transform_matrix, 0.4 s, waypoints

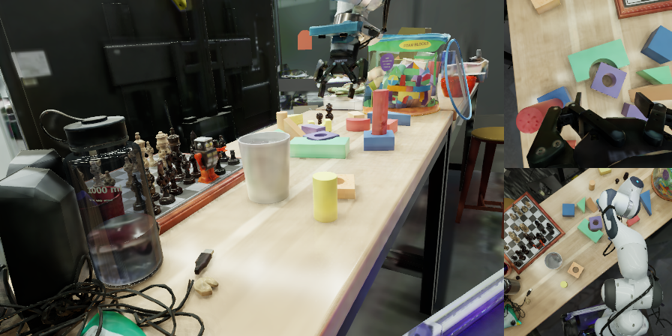R 578 -73 136, -8 37 -92, 96 29 3, 88. Camera -102 564 263, 84 -44 -32, -49 -86 -11
matrix: -0.280 0.957 -0.080 0.578 0.882 0.289 0.372 -0.073 0.379 0.033 -0.925 0.136; gripper: 0.088

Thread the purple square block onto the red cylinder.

matrix: 0.092 0.994 0.055 0.594 0.869 -0.107 0.483 -0.067 0.486 0.003 -0.874 0.065
